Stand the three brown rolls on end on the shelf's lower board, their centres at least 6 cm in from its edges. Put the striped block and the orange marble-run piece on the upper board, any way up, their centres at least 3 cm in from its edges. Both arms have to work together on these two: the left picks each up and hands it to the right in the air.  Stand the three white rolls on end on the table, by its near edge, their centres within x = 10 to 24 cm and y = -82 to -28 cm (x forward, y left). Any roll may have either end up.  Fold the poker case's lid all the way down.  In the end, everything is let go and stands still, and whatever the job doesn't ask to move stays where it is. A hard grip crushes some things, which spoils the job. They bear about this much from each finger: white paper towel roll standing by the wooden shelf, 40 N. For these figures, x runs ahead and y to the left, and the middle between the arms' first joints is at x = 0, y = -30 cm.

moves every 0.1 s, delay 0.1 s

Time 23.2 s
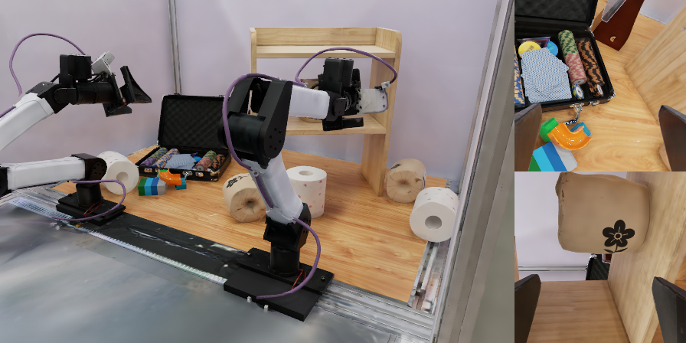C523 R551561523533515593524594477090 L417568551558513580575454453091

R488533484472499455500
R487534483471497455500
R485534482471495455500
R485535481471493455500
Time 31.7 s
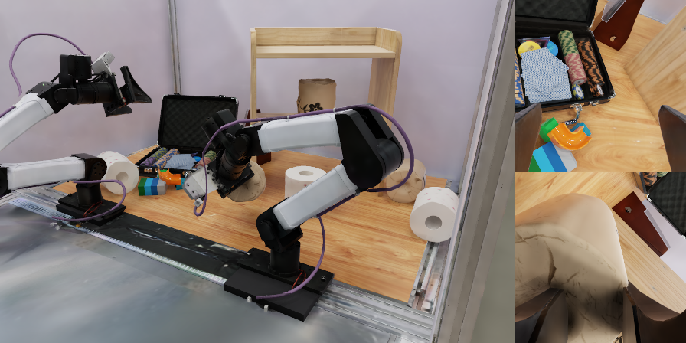C523 R487601497475563574439431539037 L417568551558513580575454453091

R495489505504500505490
R497496503502500503490
R498499501
hold
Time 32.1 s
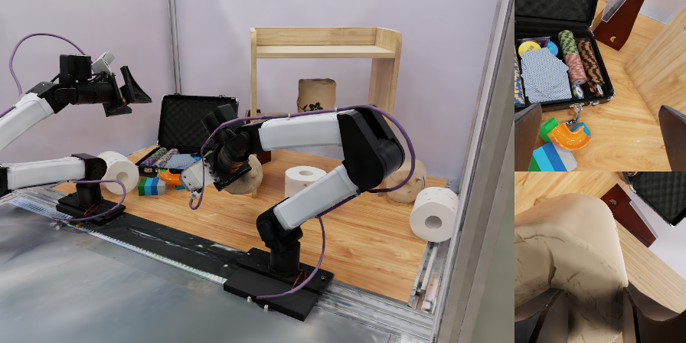C523 R486597498473558577443426535037 L417568551558513580575454453091

R500503500
R501503499
R501503499
R500504499
R500504499
R500503499
R501503499
R500503499
R500503499
R500503499
R501503499
R501503499
R506505498492509510490
R512507497486519520490
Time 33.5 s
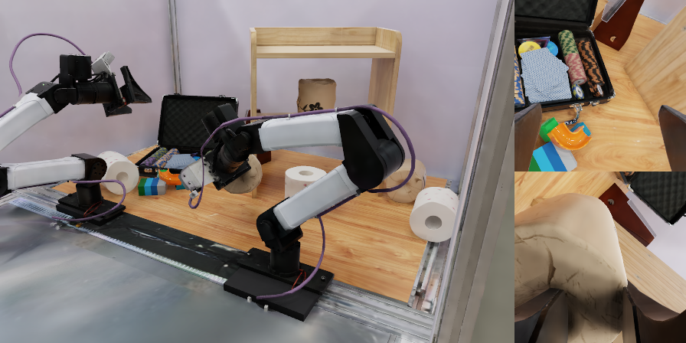C523 R486597498472557577444425535037 L417568551558513580575454453091

R517500499484528528490
R519488502485533532490
R517481503488535533490
R517479503489535533490
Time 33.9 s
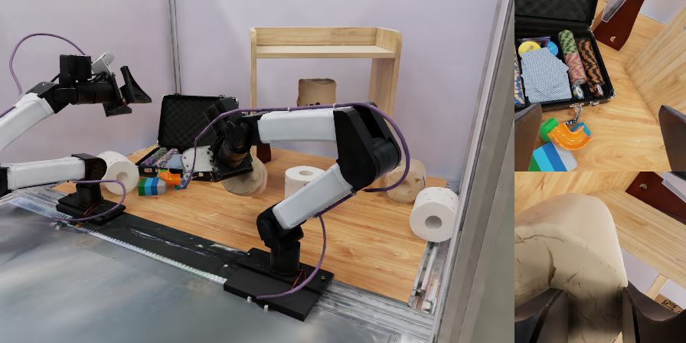C523 R490596499477561576474421555036 L417568551558513580575454453091

R518481502490535533490
R520482501491536532490
R520482500492536532490
R519482500493536531490
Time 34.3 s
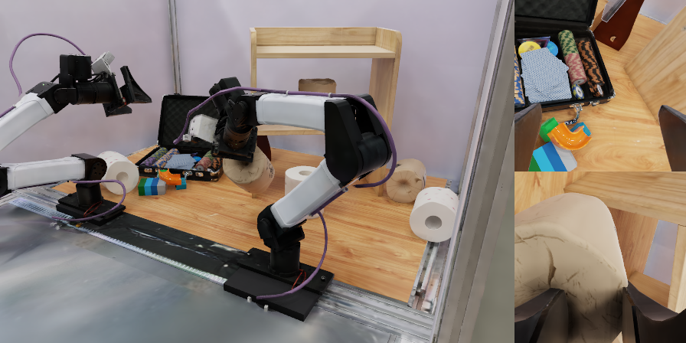C523 R496590501486561578518425563036 L417568551558513580575454453091

R519480500495537532490
R519480500496538531490
R519481499497538531490
R520481499498538531490
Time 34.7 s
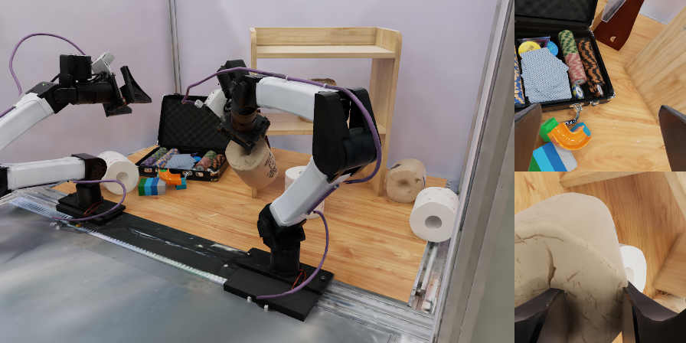C523 R501584502495562578560439552036 L417568551558513580575454453091

R521480499499539530490
R521480499500540530490
R520480499501539530490
R520481499502540530490
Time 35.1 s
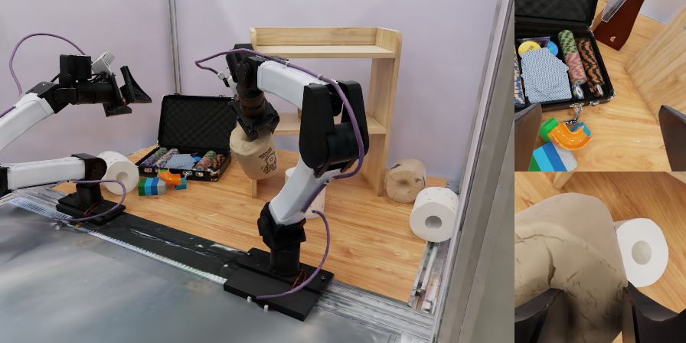C523 R507577503507563577591464521036 L417568551558513580575454453091

R521481499502540529490
R519480499503540529490
R518480499503540529490
R517481498504540529490
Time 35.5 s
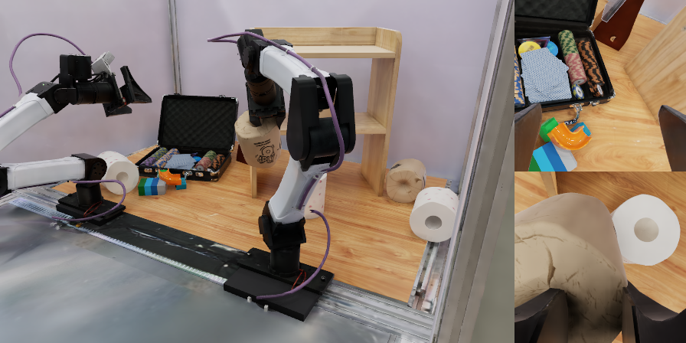C523 R513571504518565574598491484036 L417568551558513580575454453091

R517482497505540529490
R517483497505540529490
R517483497506541529490
R517483497506541529490
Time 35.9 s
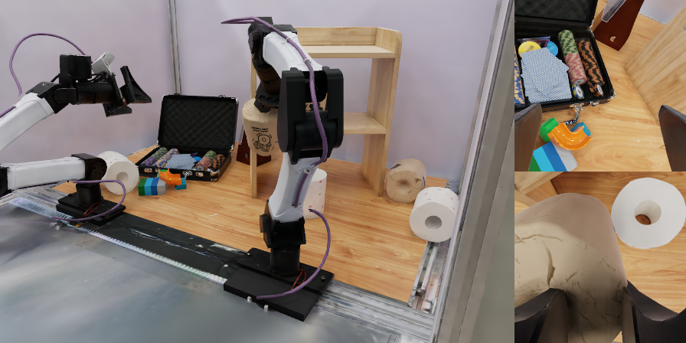C523 R518566505527567569584518449036 L417568551558513580575454453091

R515484497506541530490
R515485496506541530490
R513486497506540530490
R510487497507539530490
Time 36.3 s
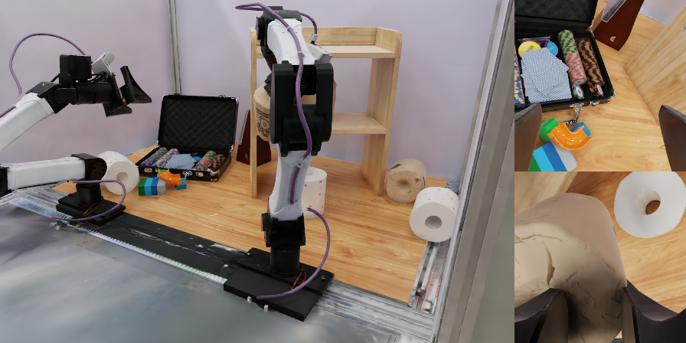C523 R522561505534570562555539426036 L417568551558513580575454453091

R508488507507534528490
R506489517506531525490
R503491541507520515490
R500493559507510507490
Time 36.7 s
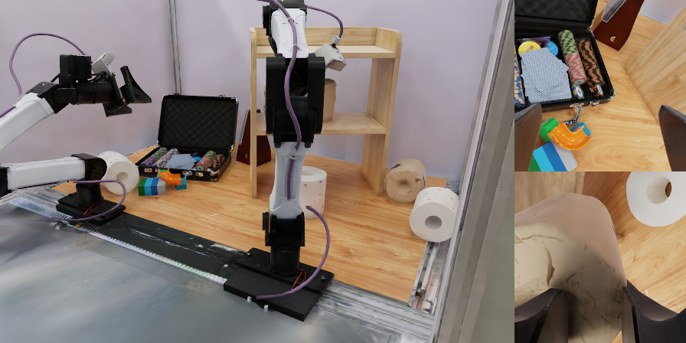C523 R526557511536575555515554417036 L417568551558513580575454453091

R498500562505504502490
R499501560504502501490
R498508541503504503490
R498514524501507505490
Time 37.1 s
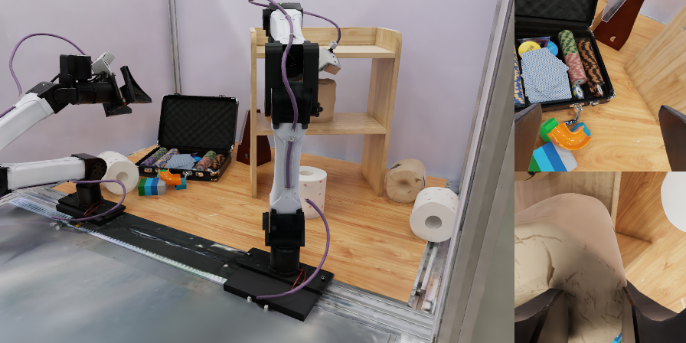C523 R526561526536577553511553416036 L417568551558513580575454453091

R499510509501506504490
R499506503501504503490
R499506502
R499506501
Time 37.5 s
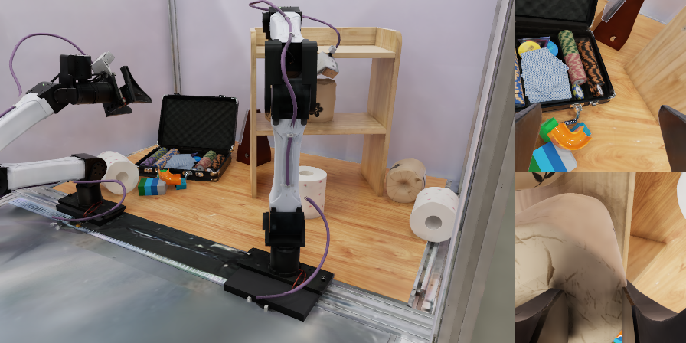C523 R526562530536577552505554416036 L417568551558513580575454453091

R499506501
R499506500
R499505500
R499502500
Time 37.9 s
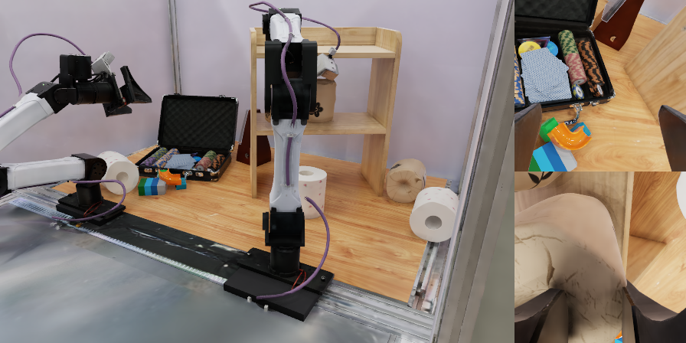C523 R526564530536578551504554416036 L417568551558513580575454453091

hold
hold
hold
R499500500500500500514
